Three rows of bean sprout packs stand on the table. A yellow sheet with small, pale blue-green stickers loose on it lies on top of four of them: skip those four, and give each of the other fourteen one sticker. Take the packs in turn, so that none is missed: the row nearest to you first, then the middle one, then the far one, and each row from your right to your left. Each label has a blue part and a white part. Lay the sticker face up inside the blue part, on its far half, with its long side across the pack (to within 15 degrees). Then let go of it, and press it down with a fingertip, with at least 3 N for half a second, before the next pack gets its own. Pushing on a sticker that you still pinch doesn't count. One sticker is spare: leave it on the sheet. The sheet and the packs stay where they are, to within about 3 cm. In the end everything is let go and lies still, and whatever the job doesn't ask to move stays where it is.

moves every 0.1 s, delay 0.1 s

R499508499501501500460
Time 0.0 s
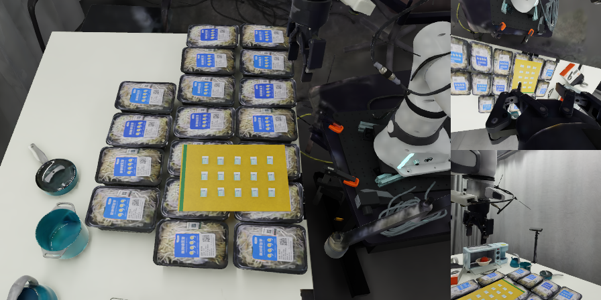C558 R538662402496597474519475405088e661592415

R498516499502501500460
R495538497504503499460
R492557495507505499466
R489578494510508498476
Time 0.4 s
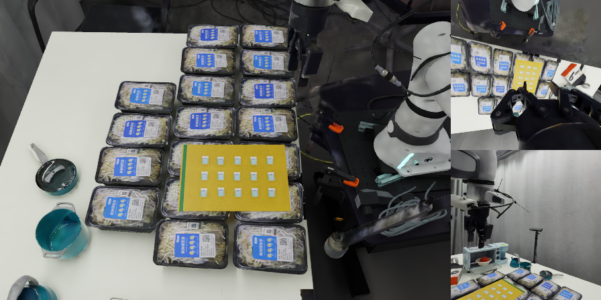C558 R538668401496597475517476404059e660592414

R489591494512509497487
R488598495513509497500
R488601496513509496500
R487594498512509496500
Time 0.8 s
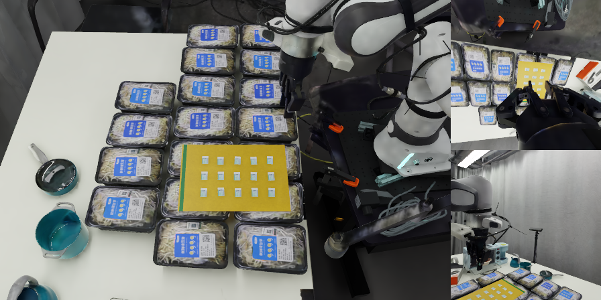C558 R535693398497599485509485402040e650588412

R487588499511509497500
R487574500510508497500
R488563500508506498500
R489545500506505498500
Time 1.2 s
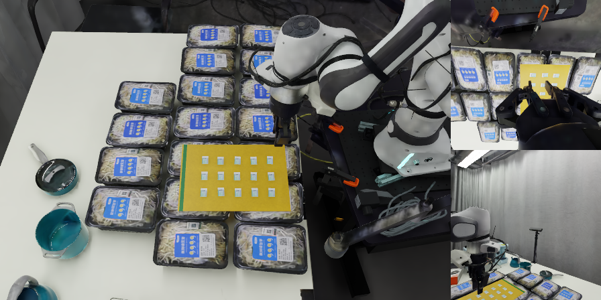C558 R533717396499600495502495400040e631585409

R490532500504504499500
R490516501503503500500
R490506502
R491500502
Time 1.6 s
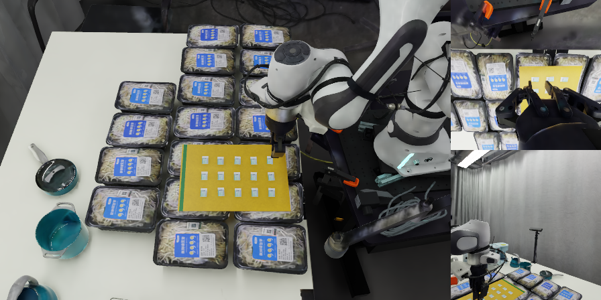C558 R532730396501600499498499400040e617585407

R492498502
R493498502
R494498502
R495499502
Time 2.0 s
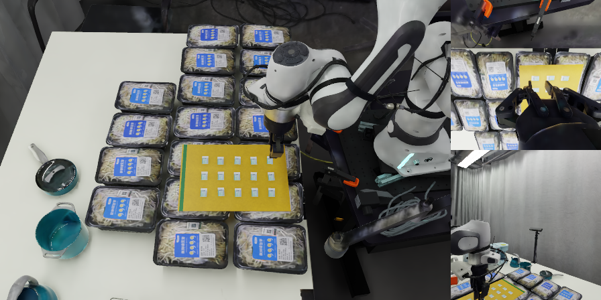C558 R531729396501600500498500400040e616585407

R497500501
hold
hold
hold
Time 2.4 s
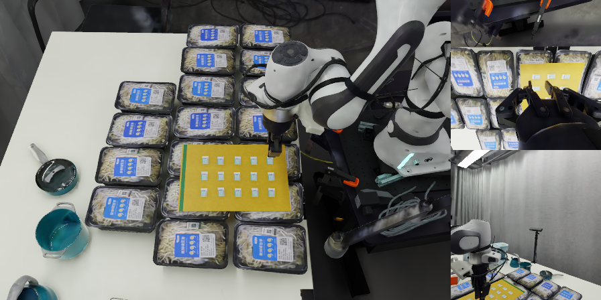C558 R530729396500600500497500400040e616585407

hold
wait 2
R500506500
R500512500
R502517500
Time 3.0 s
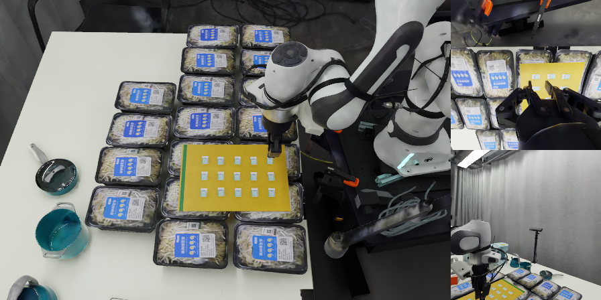C558 R530730396500600500497500400040e615585407

R503521501500499500500
R504522501
R505522501
R506521501
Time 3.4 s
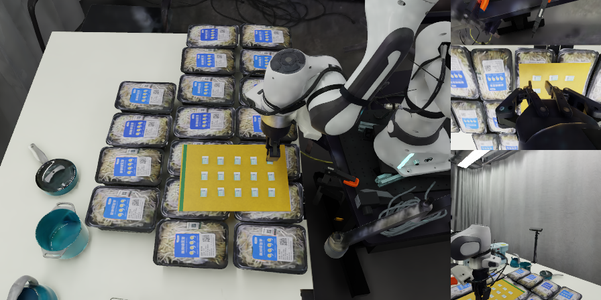C558 R529735396500600500498500400040e610586407

R506519501500499499500
R505516501
R504513501
R503510501
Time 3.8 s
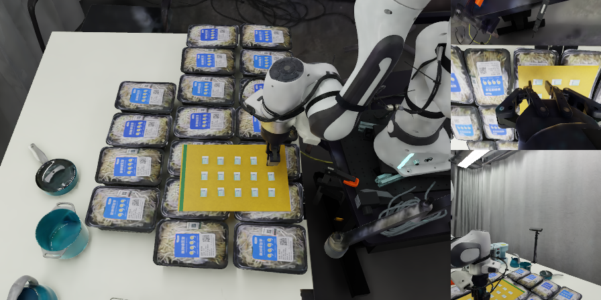C558 R530741396501600500499500400040e604588407

R502507501
R502506502
R502506502
R502507502
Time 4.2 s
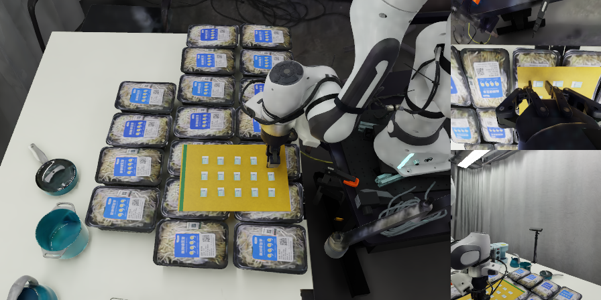C558 R530742396501600500499500400040e602588407

R503509502
R503511502
R503513502
R504513502
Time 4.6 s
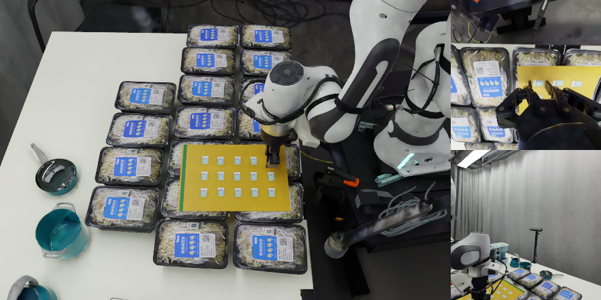C558 R530742396500600501499501400040e602588407

R504513502
R505513502
R505513502
R505513502
R505513502
R505513502
R505513502
R505504502
R505496502
R505496502500501499460
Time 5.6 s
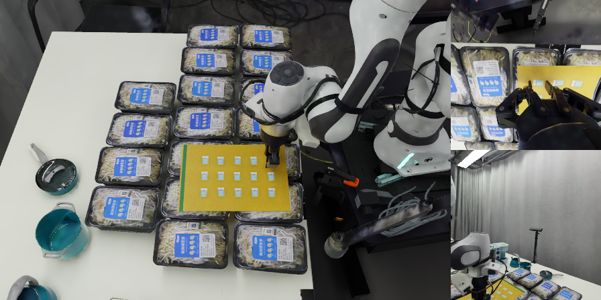C558 R530742396499600501500501400040e602588407

R505495502500501499460
R506495502500501499461
R507495503500501498472
R507490503500501498475
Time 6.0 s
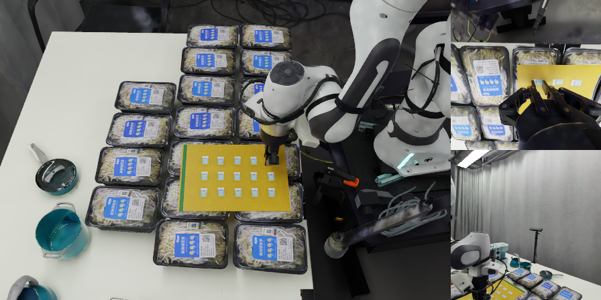C558 R529742396499600501500501400024e602588407

R507485503500501498475
R506477507500501499475
R505470510
R505470524
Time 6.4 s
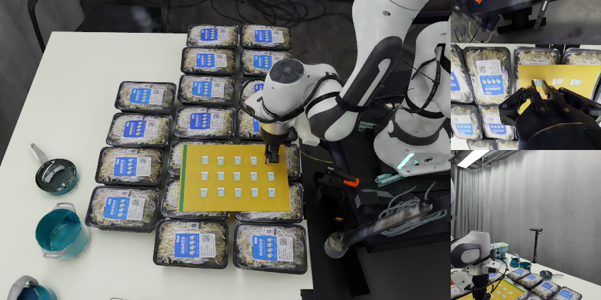C558 R529740396499600501499501400024e604588407

R506473537
R506480559
R507486574
R508491586
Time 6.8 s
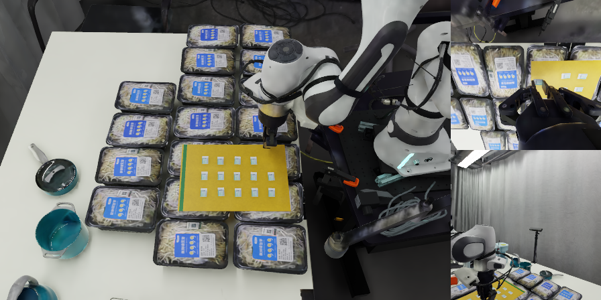C558 R528734408499600502498502400024e610586409

R508493592498500498490
R506494593
R502494593
R499497593498499498490
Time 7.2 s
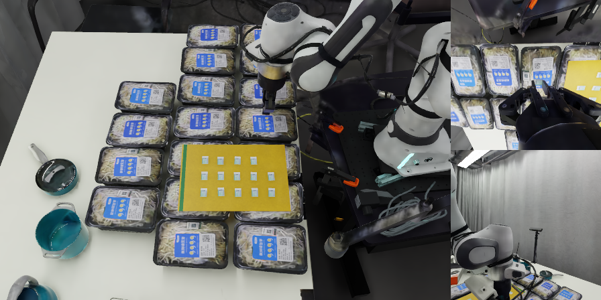C558 R529732437499600502496502400024e611586414

R498499592498499498490
R497501592497499498490
R495502592497499498490
R494503592497499498490
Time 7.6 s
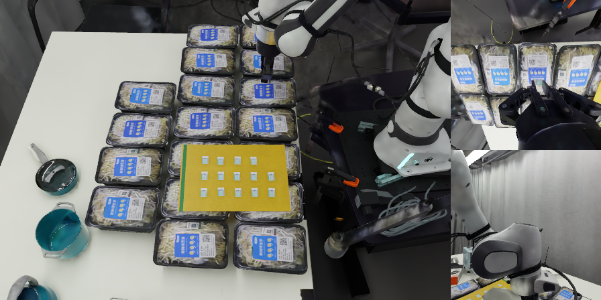C558 R530730467499600503495503400024e606588421

R493504593497499498490
R492507590497499499490
R491509588497499499490
R491513578497498499490
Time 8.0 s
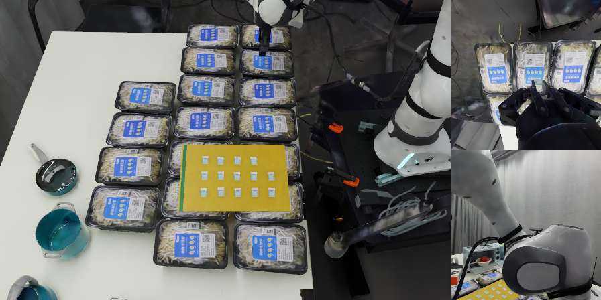C558 R530731495500600503494503400024e596593429

R491515570497498499490
R490516555497498500490
R490516544497498500490
R491514528497498501490
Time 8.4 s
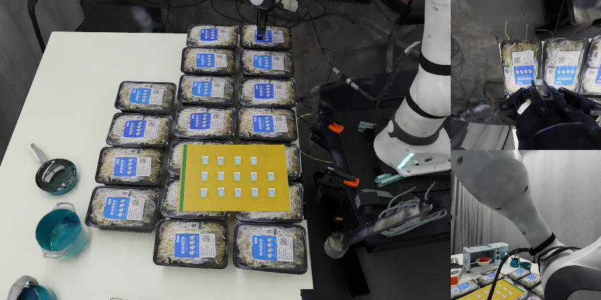C558 R529735517501600503493503400024e587601439

R491511517497498501490
R492508507497498501490
R492505501497498502490
R493502498497498502490
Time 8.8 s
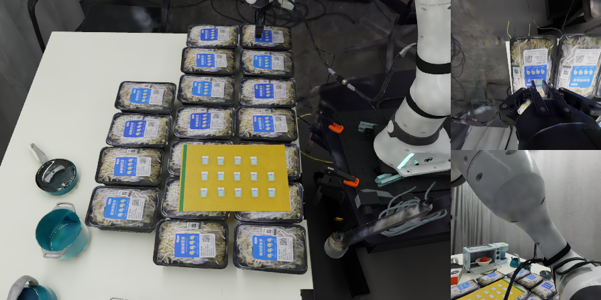C558 R529740524502600503493503400024e583606443

R494501497497498502490
R494501497497498502490
R494502497497499503490
R494504497497499503490
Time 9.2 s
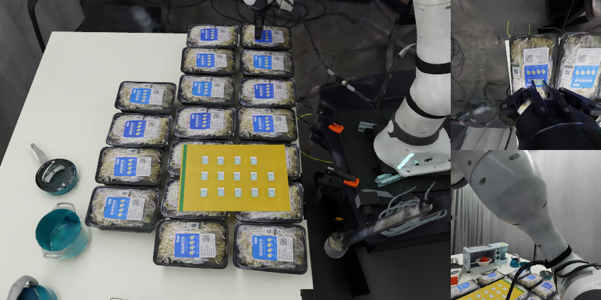C558 R529741524503600503494503400024e582607444

R494506497497499503490
R494506497497498502490
R494506497498498502490
R494506497498498502490
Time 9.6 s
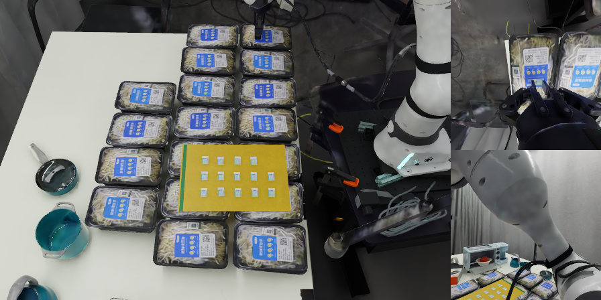C558 R529741524502600502494502400024e582607444

R495506497498498502490
R495506497498498502490
R495506497498498502490
R495506497498498502490
R495506497498499502490
R495504497498499502516
R495502497498499502516
R495496497498499502516
R494489497498499502510
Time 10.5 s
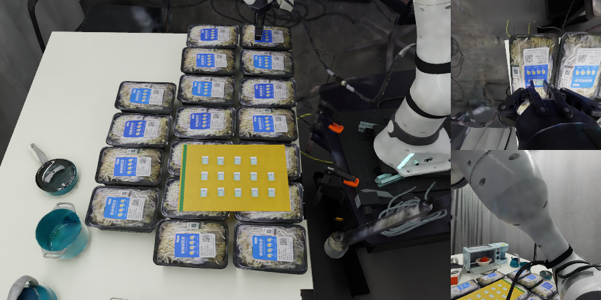C558 R529742524502600502494502400035e582607444

R494483499498499502500
R496479501498499502500
R500482505497499502500
R504485509497499501500
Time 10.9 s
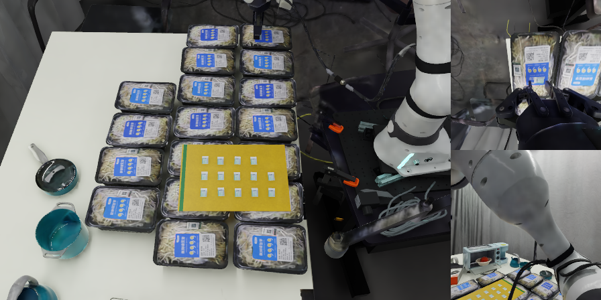C558 R527740525502600502494502400041e582607444

R505492511497499501500
R505498512498498501500
R502503508498498501500
R499506503498498501500
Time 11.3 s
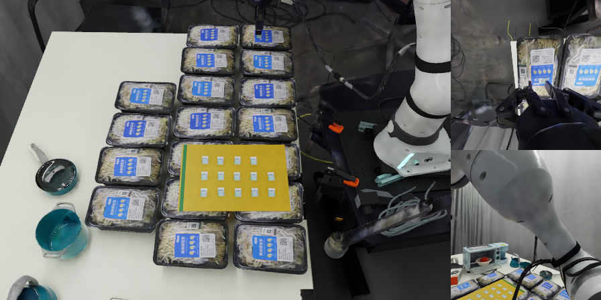C558 R530739529502600502493502400041e583607446

R496506500498498502500
R495504499498498502500
R494503499498498503500
R494504499498498503500
